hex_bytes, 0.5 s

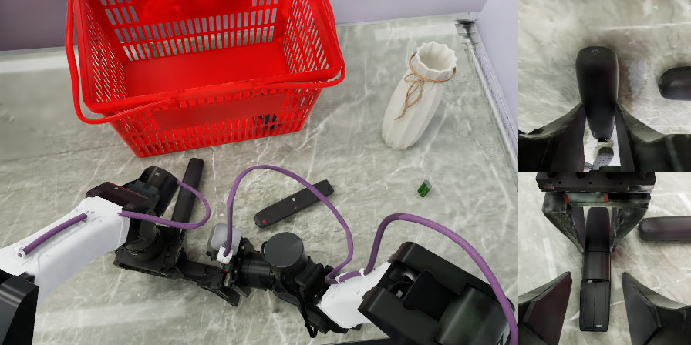R -95 830 223, -93 28 22, 23 0 97, 53. L -151 850 234, 2 100 -1, 24 0 97, 32. Camera 870, 0 90 44, 100 0 0

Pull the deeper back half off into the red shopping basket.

7F37F682E8038057F96BE800800800800800800FFF
